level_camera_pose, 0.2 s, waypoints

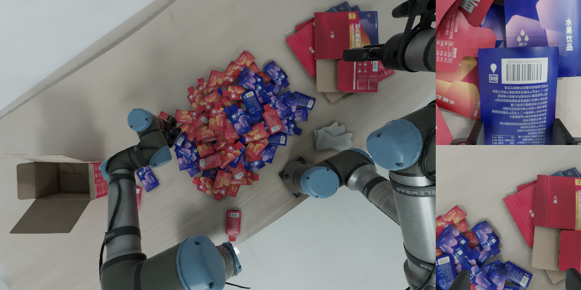R 384 560 281, -6 89 45, 99 0 13, 88. L -216 979 99, 12 99 -8, -51 -1 -86, 65. Camera 999, 0 100 5, 100 0 0
R596640320494589545599500513088 L446745275512599492449499414065

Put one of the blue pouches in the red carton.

L446740275512599493449500414025
